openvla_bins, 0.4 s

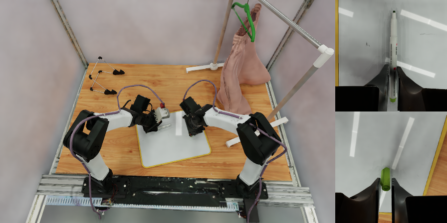R 123 109 1017, -10 25 96, 96 -24 16, 10. L -59 85 1043, 63 23 74, 30 81 -50, 9. Camera 963, -1 -53 -85

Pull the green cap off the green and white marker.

128 131 133 129 129 128 0 128 128 128 128 128 128 0
